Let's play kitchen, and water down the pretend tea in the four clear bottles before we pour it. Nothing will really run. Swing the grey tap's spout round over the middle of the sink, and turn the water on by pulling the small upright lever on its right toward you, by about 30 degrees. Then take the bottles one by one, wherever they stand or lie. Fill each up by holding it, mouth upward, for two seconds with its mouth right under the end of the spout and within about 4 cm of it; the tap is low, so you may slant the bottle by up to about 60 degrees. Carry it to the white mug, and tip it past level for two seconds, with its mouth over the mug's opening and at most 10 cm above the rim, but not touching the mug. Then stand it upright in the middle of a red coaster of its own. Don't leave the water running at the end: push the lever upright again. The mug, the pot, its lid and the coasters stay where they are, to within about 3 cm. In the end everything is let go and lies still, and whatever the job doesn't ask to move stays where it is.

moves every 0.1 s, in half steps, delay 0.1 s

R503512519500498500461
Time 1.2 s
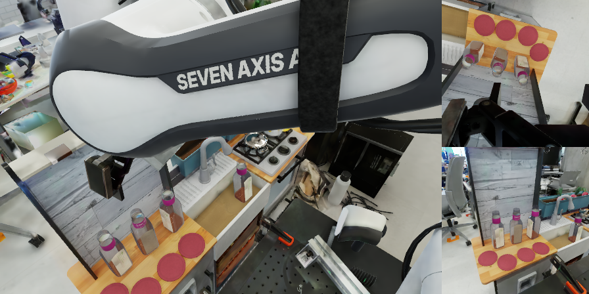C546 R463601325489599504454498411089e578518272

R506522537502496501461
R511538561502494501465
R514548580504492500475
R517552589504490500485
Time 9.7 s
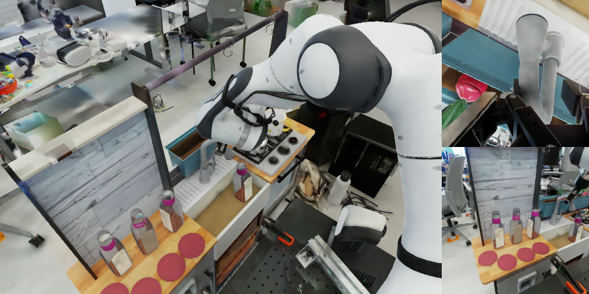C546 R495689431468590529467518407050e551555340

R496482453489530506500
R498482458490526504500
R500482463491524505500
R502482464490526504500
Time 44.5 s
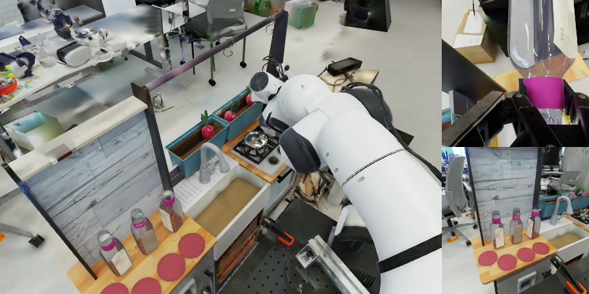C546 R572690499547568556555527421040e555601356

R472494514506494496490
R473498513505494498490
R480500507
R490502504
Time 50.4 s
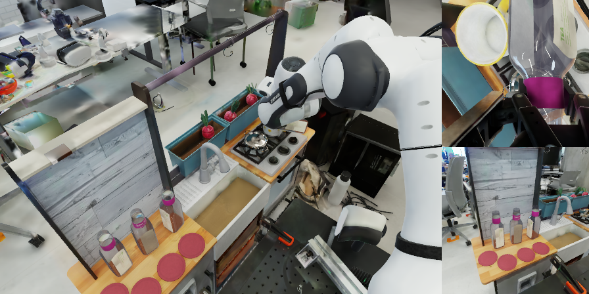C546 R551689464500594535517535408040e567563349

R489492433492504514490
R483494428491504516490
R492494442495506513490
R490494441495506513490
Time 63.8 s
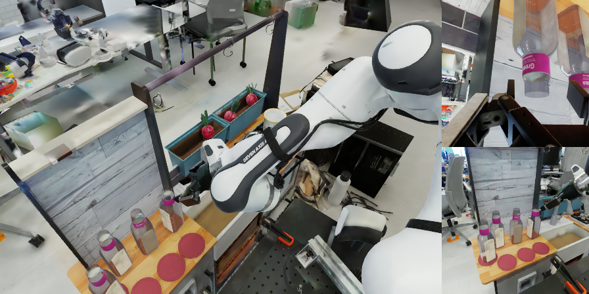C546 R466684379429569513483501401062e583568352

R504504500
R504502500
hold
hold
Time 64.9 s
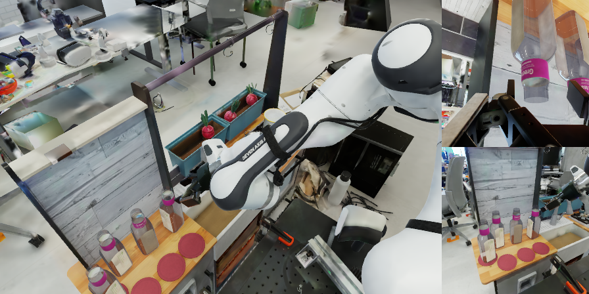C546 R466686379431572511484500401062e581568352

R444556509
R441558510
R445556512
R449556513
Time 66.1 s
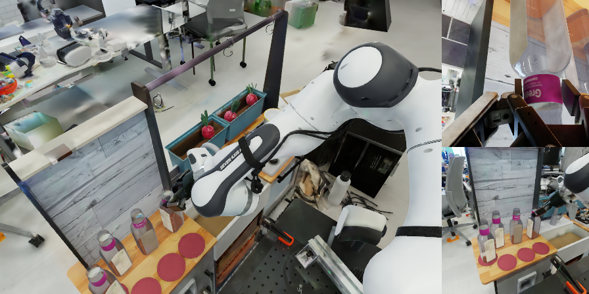C546 R456696381431571511484499401044e571577355

R496510498502498501460
R500512496500496500461
R502512496500496500461
R502512496
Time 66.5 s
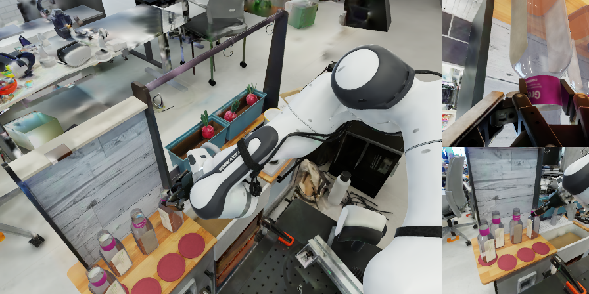C546 R455696381430570512483500402039e570578355

R502512496
R502512496
R502512496
R502488496
R502462496
R502448496
R502432496
R508440497
R516454494
R520470489496498494490
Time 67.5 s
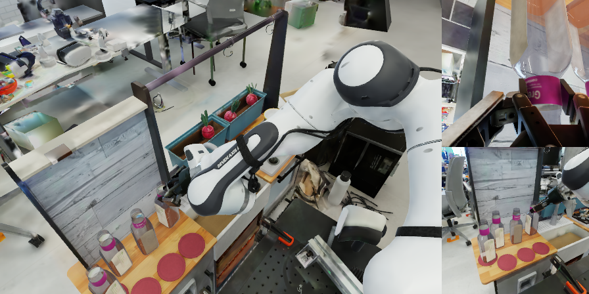C546 R452690383429569513483502401039e571575355

R521478485496498494490
R518480488495500496490
R512484492
R505488498
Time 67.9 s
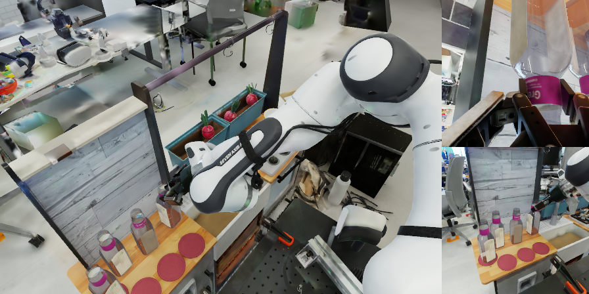C546 R455688381430571511484500401039e572572354

R502496501
hold
R495502502
R495504502
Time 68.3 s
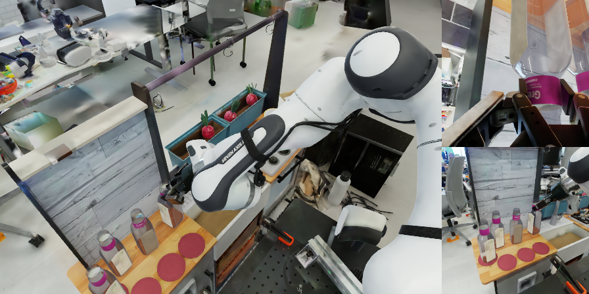C546 R456687380431571511484499401039e572570353

R494504504
R495504502
R495504502
R494504504
R494504504
R494504504
R494504504
R494502504
R495502502
R496500500
hold
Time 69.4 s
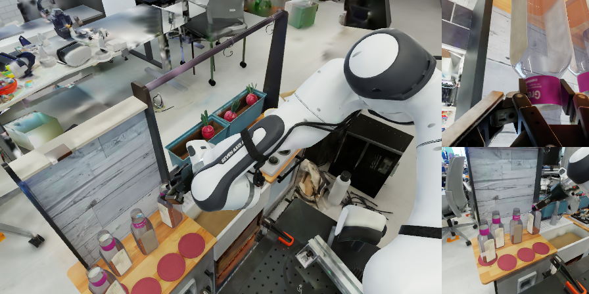C546 R455688381430571511483499401039e572570353

hold
hold
hold
hold
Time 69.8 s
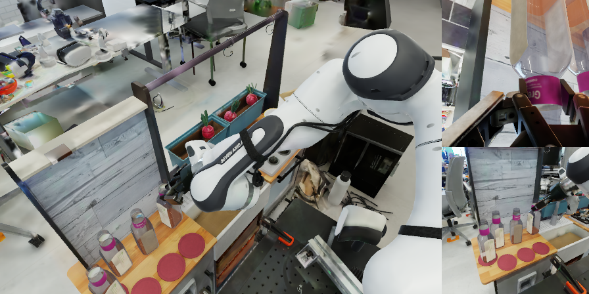C546 R455687381430571511483499401039e573571353

hold
R527496503498504499490
R550496504494510498490
R578494516493516497490
R599494522491520496490
R610490527489522495490
R610492533489522495490
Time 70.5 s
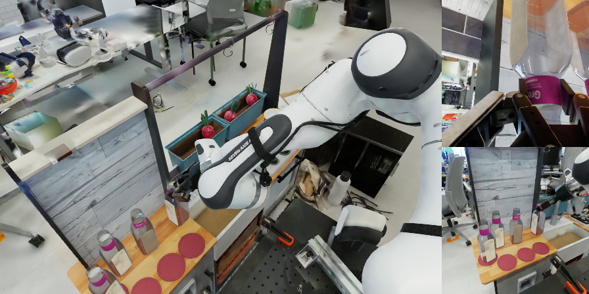C546 R464689385431571515476497403039e578570353

R604492535491522496490
R600496536491522496490
R572496520493516497490
R567512517490516498490
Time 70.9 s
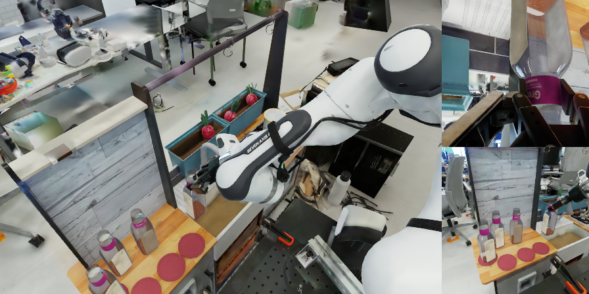C546 R478689393434572520465494406039e586569352

R565528515486518498490
R572544520483522499490
R557538513487518501490
R545554510481518505490
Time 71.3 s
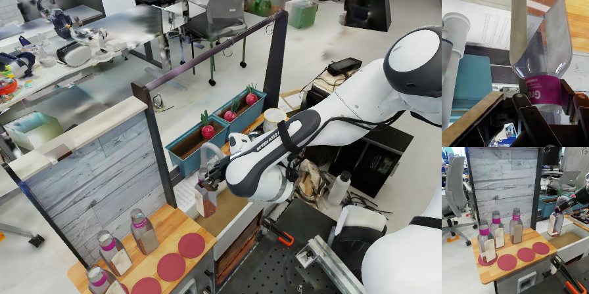C546 R487694397437574522457490410039e591571352

R535568510476518510490
R523566507478516510490
R519570512475514513490
R514570513473512517490
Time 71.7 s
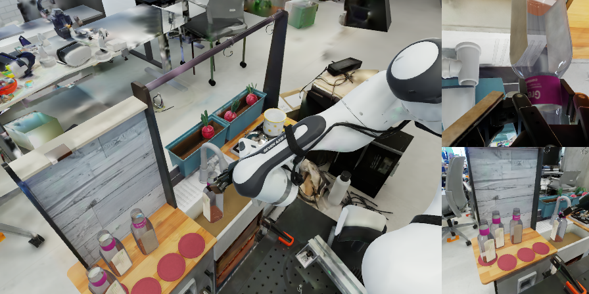C546 R491702398436574521450481415039e596579353

R514564519471510518490
R514556523471510523490
R512544529470510524490
R511534531472510525490
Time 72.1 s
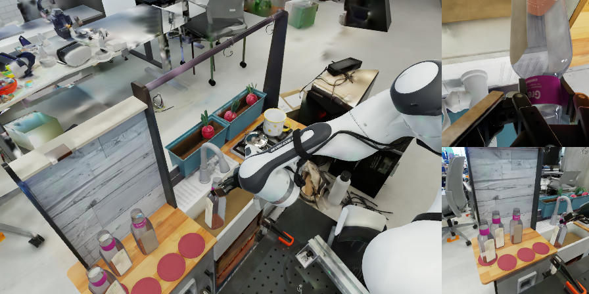C546 R494711400433573515448469421039e602588353

R511526535472508525490
R509518534477506523490
R506510533481504520490
R504504528486502518490
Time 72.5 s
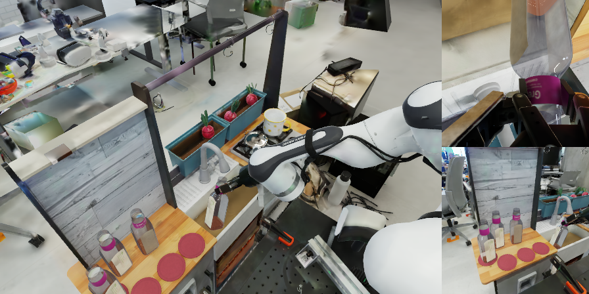C546 R498716406427567509448453429039e610599351

R500502520487500514490
R500500515491498511490
R501498513492498510490
R503498514492498510490
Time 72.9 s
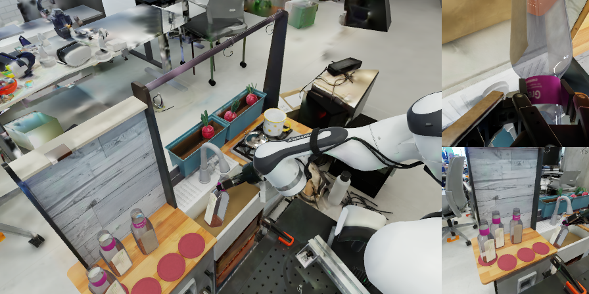C546 R499717409424565507449448432039e613604350

R503496512492498510490
R503496508494500508490
R502494501494500508490
R498494495495498507490
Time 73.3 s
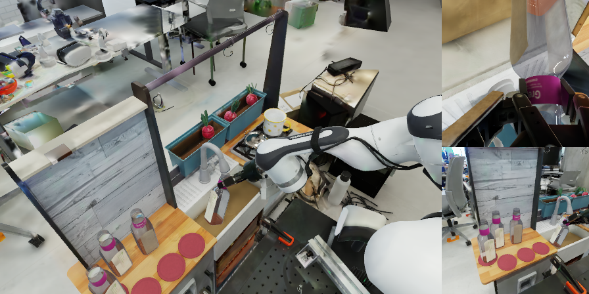C546 R499718412423564507449446433039e613606349

R497492492495498507490e509504495
R499492493498498506490
R499492493498498506490
R500492494
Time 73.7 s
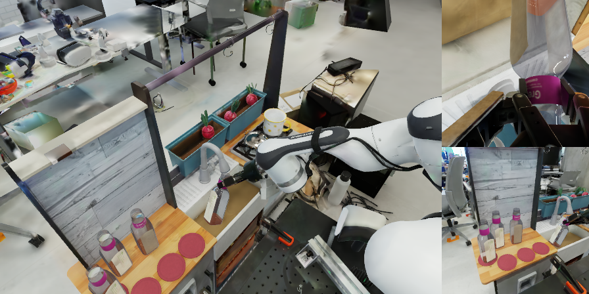C546 R499718412422563506450444434039e614606349

R500494494
R502496496
hold
R497500497
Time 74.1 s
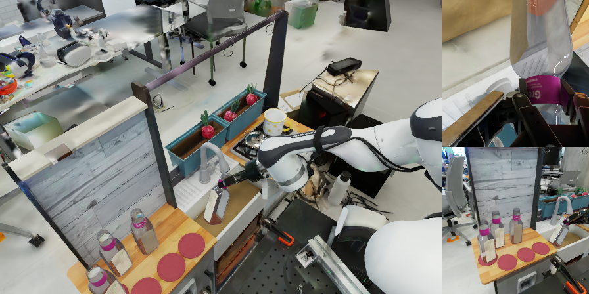C546 R499717411421561505451443434039e614607349

R497500497
hold
hold
hold
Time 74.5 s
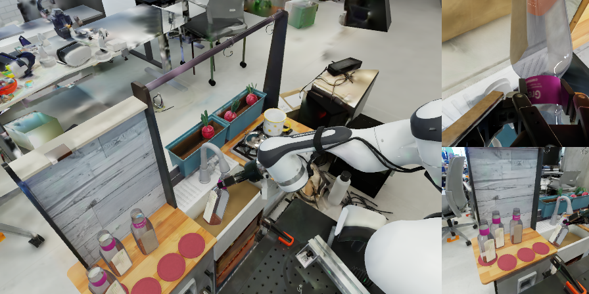C546 R499717411421561505452443434039e615607349

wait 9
R517498511502500496490
R529496523504500495490
R549492538506498492490
R564490549507498490490
R572484556508496486490
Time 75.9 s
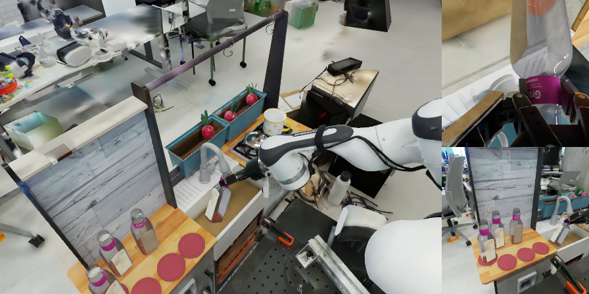C546 R502716414422562507450445433039e615605348

R574480557507492483490
R573468563509490480490
R572458567508488475490
R570444571508486471490
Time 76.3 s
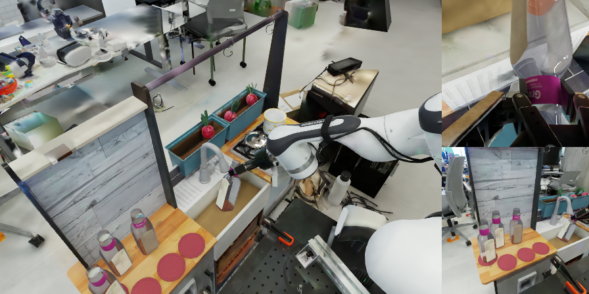C546 R512711425426566511447452430039e615598348

R567436572508484466490
R566428569506482461490
R565424567503482456490
R569424562505484452490
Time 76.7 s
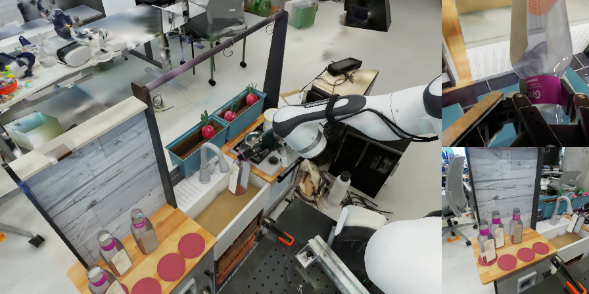C546 R520700436433574510448463423039e612586349

R573424559504484450490
R576432556507486448490e419396496
R581438556507486447490e420408494
R583448556507486447490
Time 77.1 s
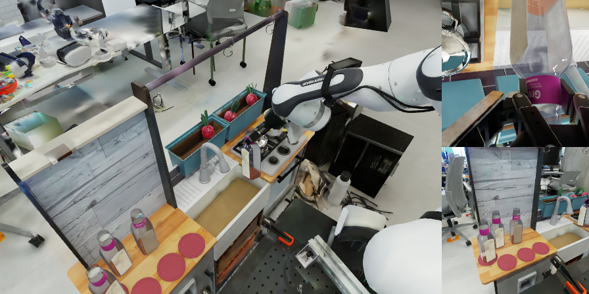C546 R528688444448585509448478417039e603572349

R581454556508488449490
R584464559511488448490
R588472563511488448490
R591482567512486446490
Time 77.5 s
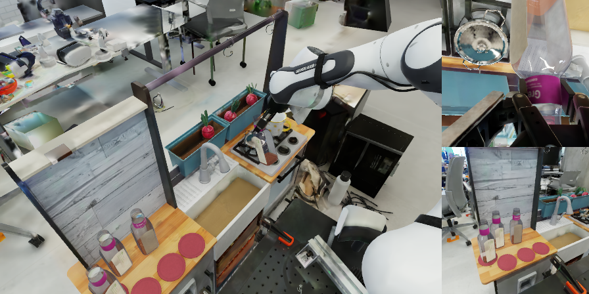C546 R537681453467594512452495412039e594564348

R593486572514486447490
R574494557509490458490
R573500559512490457490
R575504564512488455490
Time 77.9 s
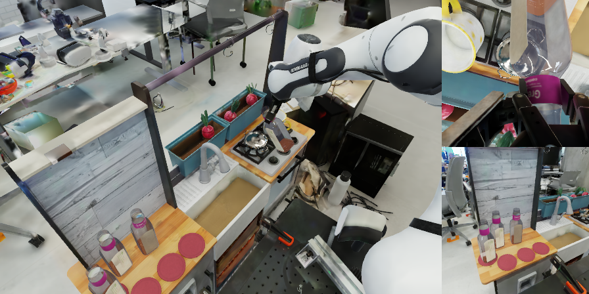C546 R546678461484597518460510409039e588563349

R565508551509492463490
R564510559510492461490
R565516567512490457490
R568524576515486454490
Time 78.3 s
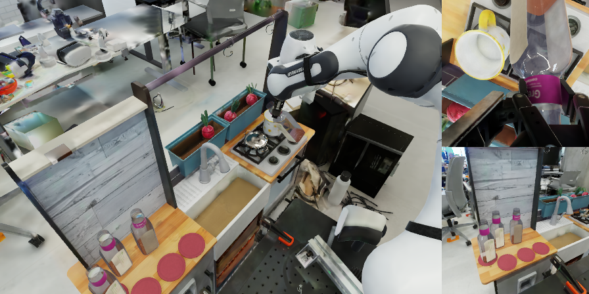C546 R554677469500597524469522408039e583565350

R564532581515486454490
R558540583517484455490
R555544586518484453490
R550546588520482452490
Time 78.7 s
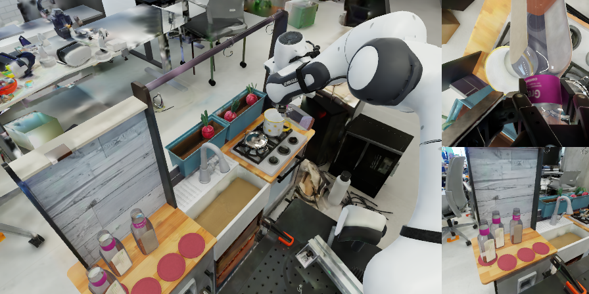C546 R562679478516593532484534407039e577571353

R544546590521480450490
R536544589523478451490
R530542584522476453490
R522534566517482464490
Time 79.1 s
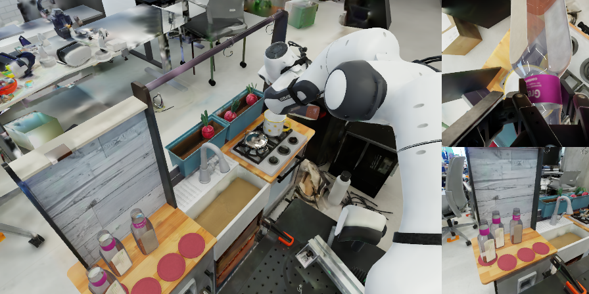C546 R566683488532585542504543410039e571580356

R518528560518482462490
R518522555517480459490
R517516546517484466490
R511514541516482463490
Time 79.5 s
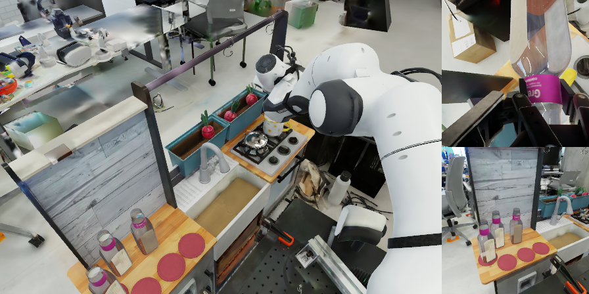C546 R568685493540577549520546413039e567588357

R510510539515480459490
R508508534512486466490
R505506530513484464490
R505502528513482458490
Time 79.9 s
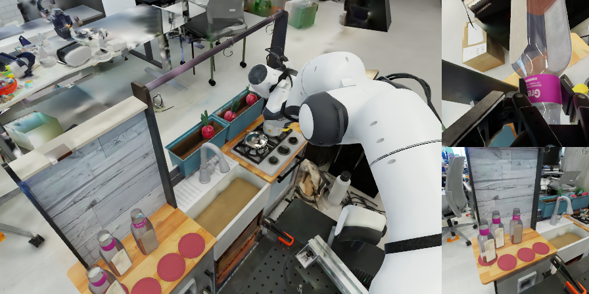C546 R568685497547569556534545417039e563592357

R506498526511480453490
R505496524512480451490
R503498519511484459490
R504498517511488463490
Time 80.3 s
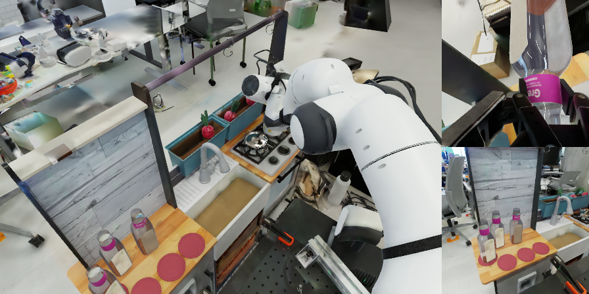C546 R568683499552558562549539422039e560594357

R505500513508492475490
R508502512510496482490
R509504510507498488490
R510506508508500490490
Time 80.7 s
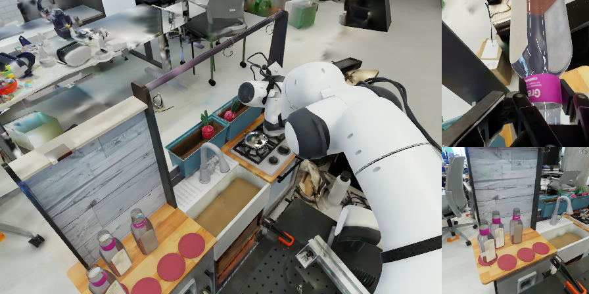C546 R567682499554553565556535425039e558596356

R508508508508500492490
R508510508508500492490
R506510507505500493490
R502508505504500495490
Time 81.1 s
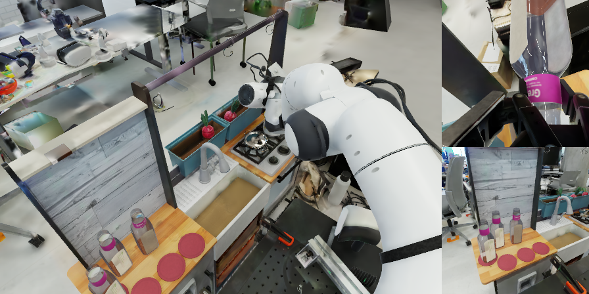C546 R568683500555550567557535426039e558597356

R500502504
hold
R500496500
R501496498
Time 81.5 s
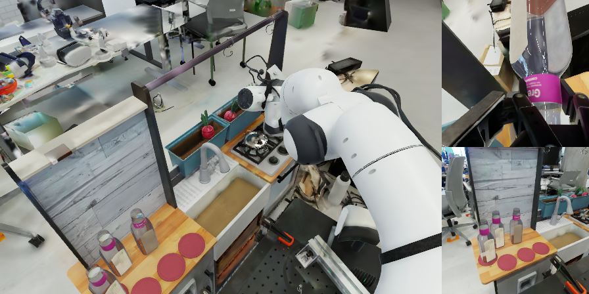C546 R568684501556548568558536427039e558600356

hold
hold
hold
hold
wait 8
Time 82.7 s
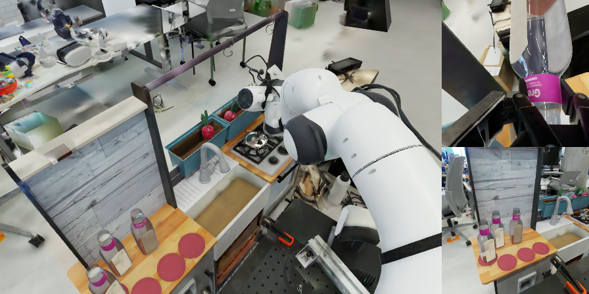C546 R568684501556548567558536426039e558599356

hold
hold
hold
hold
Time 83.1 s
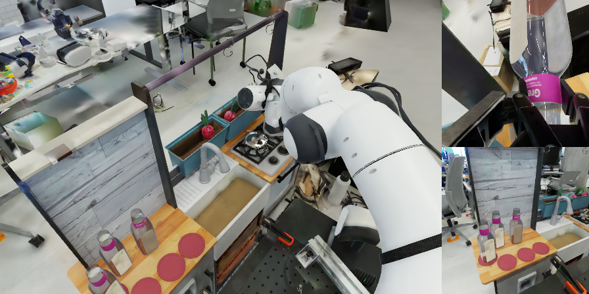C546 R568683500556548567558536426039e557599356

hold
hold
hold
hold
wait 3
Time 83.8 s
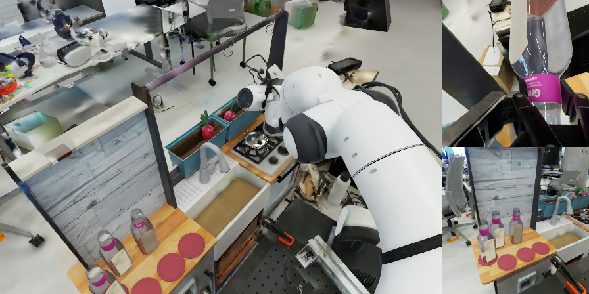C546 R568683500556548567558535426039e557598356

hold
hold
hold
hold
